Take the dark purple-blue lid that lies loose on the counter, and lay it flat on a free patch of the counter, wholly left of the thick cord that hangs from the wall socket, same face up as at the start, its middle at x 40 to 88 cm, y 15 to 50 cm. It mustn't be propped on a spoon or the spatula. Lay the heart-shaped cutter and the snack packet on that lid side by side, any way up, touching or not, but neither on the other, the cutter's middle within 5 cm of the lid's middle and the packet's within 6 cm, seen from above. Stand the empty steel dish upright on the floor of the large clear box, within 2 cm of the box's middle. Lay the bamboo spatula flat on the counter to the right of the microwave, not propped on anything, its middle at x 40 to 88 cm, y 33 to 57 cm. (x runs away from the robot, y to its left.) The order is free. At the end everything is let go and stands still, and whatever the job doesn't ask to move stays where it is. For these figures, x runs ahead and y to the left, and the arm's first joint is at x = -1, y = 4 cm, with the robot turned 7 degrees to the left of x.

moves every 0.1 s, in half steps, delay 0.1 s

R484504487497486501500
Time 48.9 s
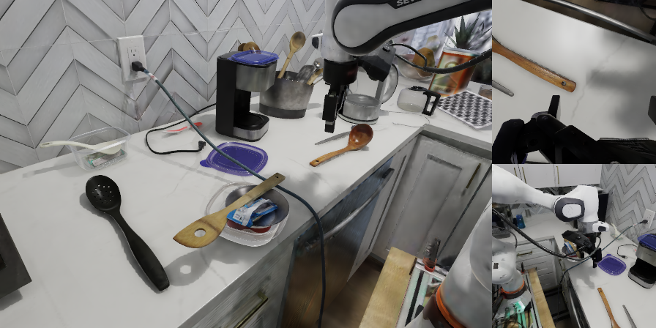C532 R562577426515598512456517412087e622490322

R468508474495470502500
R452512462493456501493
R443514454492450503493
R440516451493448505489
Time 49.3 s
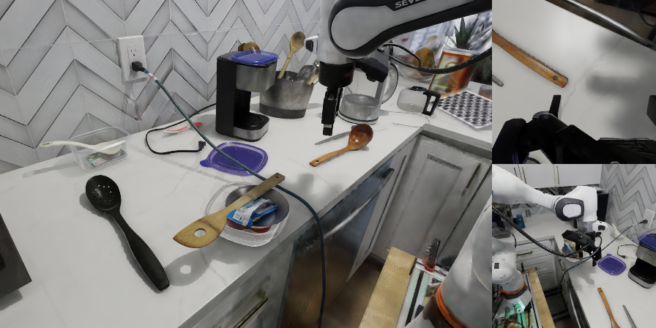C532 R559578424515598512469516406083e622490322

R440514451492448507494
R443514450491448509488
R444512448491446509493
R444510448491446509488
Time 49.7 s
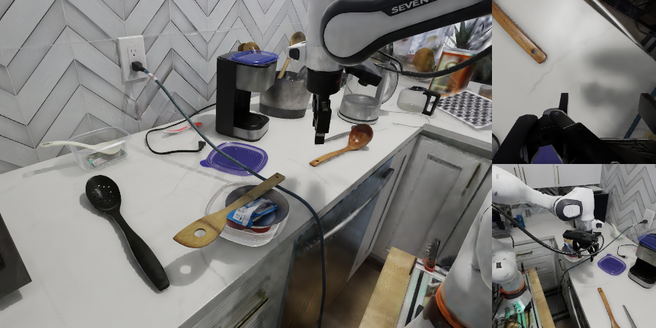C532 R550581417512599511493512401069e623491324

R444510448491446509493
R444510448491446509488
R444510448489448508493
R443512450489448508500
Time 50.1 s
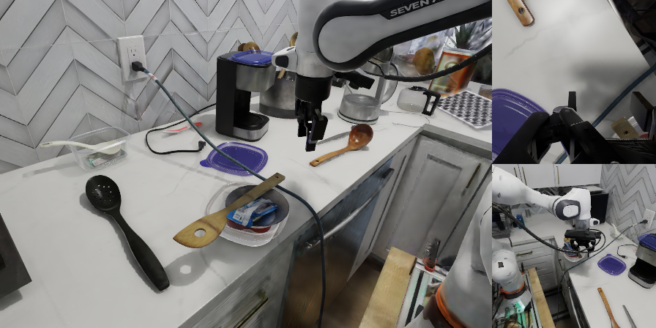C532 R542583410508599509519507402055e624491325

R442512452489448508500
R441514453489446508500
R441516453489446508500
R456512468492462507500
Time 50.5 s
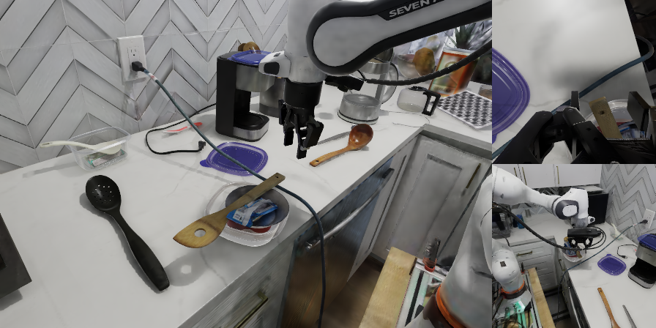C532 R535585403505600507544504410053e624491327

R458512472492466507500
R462510473493468505500
R462510473493468505500
R467506481493476505500
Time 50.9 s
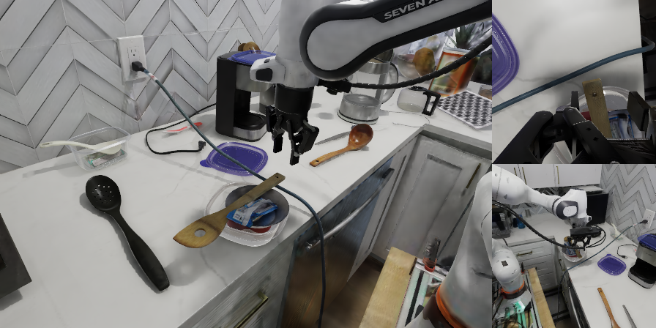C532 R530587399503600504559502419053e624490329

R470506484493480505500
R472504488493482505500
R472502488495482506500
R471500487495482506500
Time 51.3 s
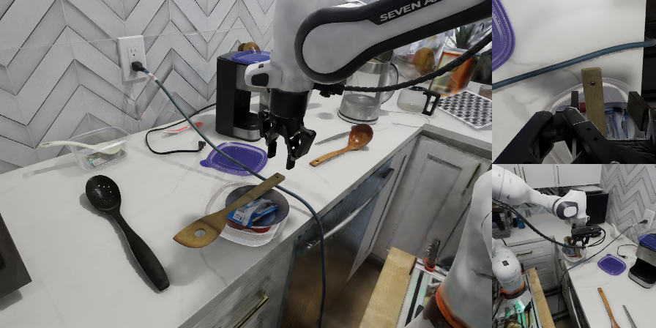C532 R527588396503600503567500426053e623490330

R471500487495482504500
R471500487495484504500
R472500490495486504500
R476498494495490504500
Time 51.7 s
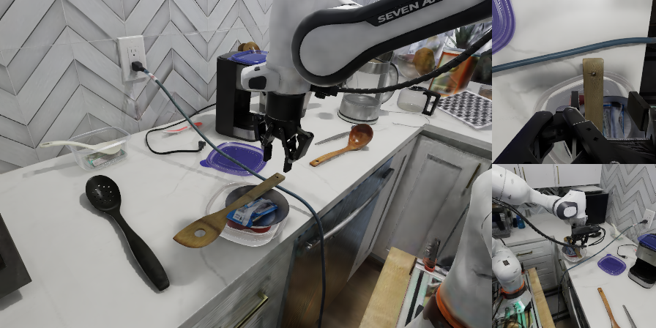C532 R525589394502600502573500431053e622490331

R480496499495494504500
R483494502495496504500
R485494503495498504500
R486494502495498504500
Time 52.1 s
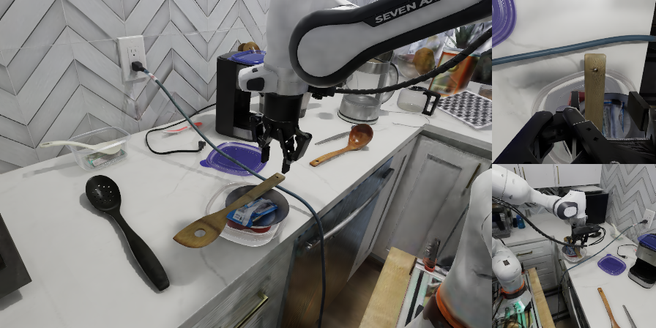C532 R524589393502600501574499433053e622490332

R488496501
R491498500
R496500500
hold
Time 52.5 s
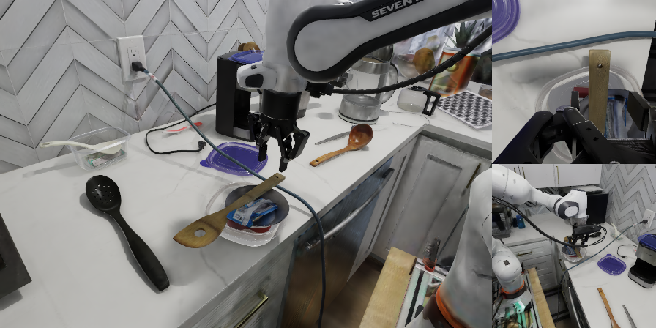C532 R522588393500600500575500434053e621490332

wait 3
R511520506
R519536512502498501500
R523542512
R522550509
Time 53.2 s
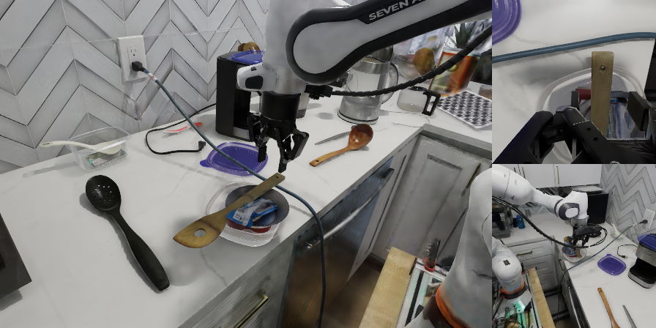C532 R522590394500600499575500434053e620490333

R518546505
R514542503503496499500
R512536502
R512532502
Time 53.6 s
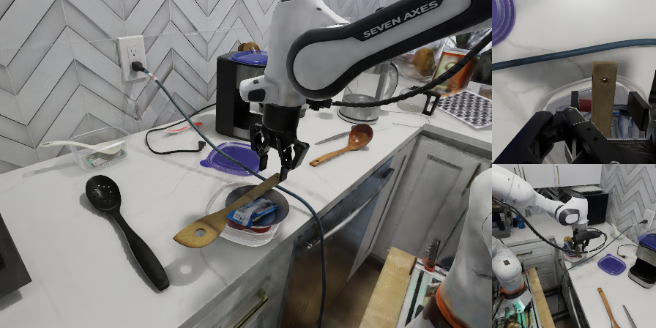C532 R523596395499600499576500435053e619490334

R510528503
R511526501
R511522501
R511520501
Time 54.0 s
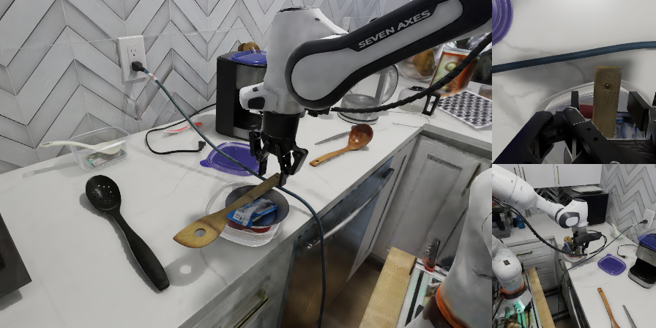C532 R524600395499600499576500435053e618489334

R511520501
R511516501
R511512501
R511508501
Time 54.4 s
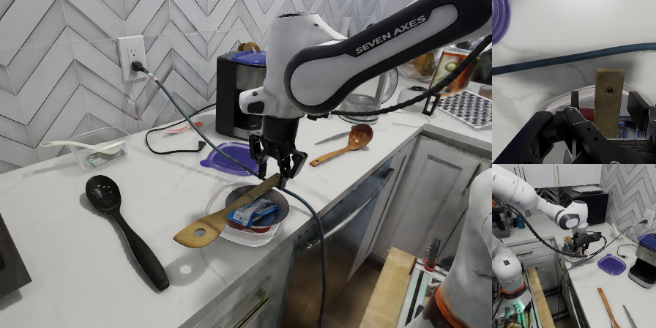C532 R524602395500600499576500435053e617489335

R511506501
R511506501
R509504500
R508500502
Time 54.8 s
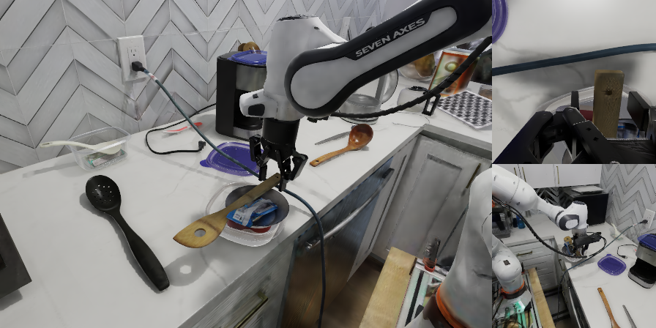C532 R524603395500600499576500435053e617489335

R507498504
R505496503
R504494502
R503496499
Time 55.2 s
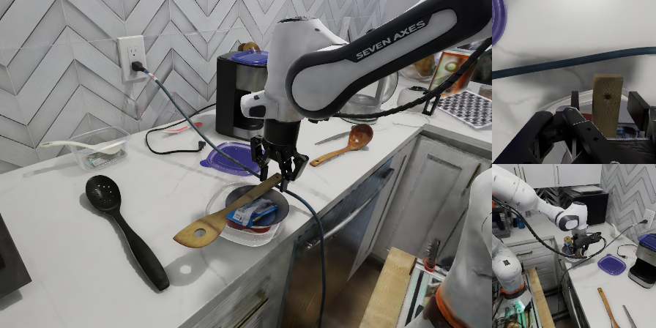C532 R525603396500600500576500435053e617489335

R501496498
hold
hold
hold
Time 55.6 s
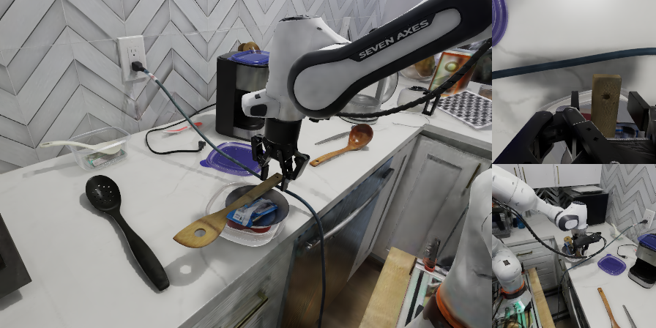C532 R525603396499600500576501435053e617489334

hold
hold
hold
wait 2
R500500500500502500460
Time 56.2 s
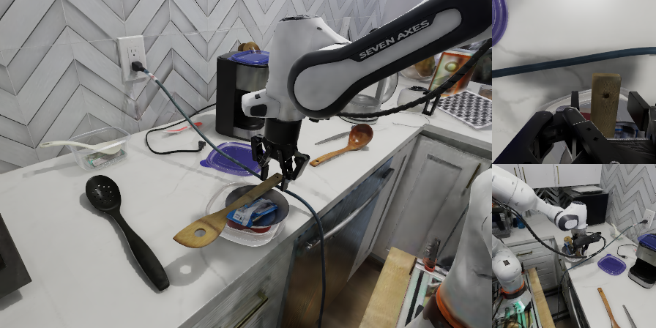C532 R525602395500600500577501436053e617489334

R500500500500502500460
R500500500500502500460
R500500500500502500462
R500500500500502500472
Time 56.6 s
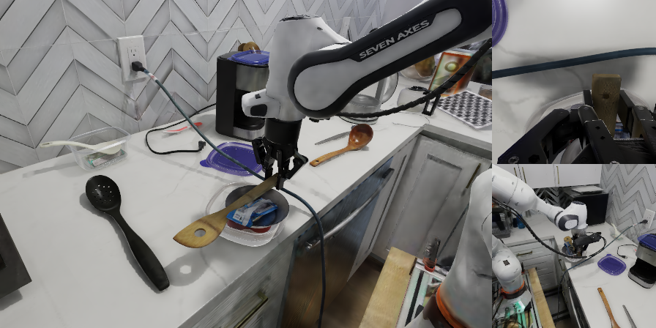C532 R525602396500600500576501436028e617489334

R498500499500502500475
R498500499500500500475
R500500500500500500475
R500500500
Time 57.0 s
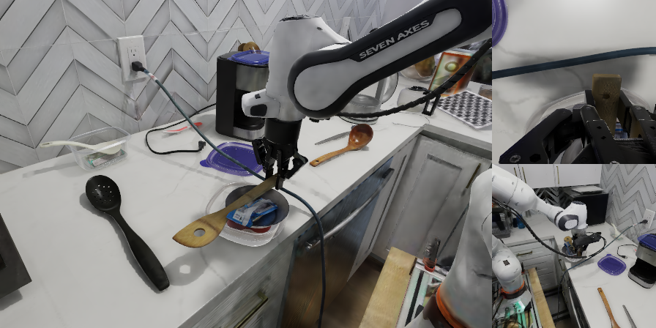C532 R525602395500600500576501435026e617489334

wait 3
R490476506498504499490
R481452515498508499490
R457424509498522499490
R437404499498536499490
R424416472496542498490
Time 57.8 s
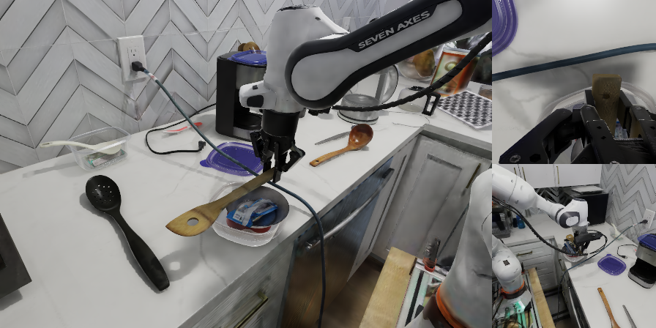C532 R522597397499600502572502431026e617489334

R420440450495544497490
R427464442493538496490
R430488432493538496490
R430500427492538498490
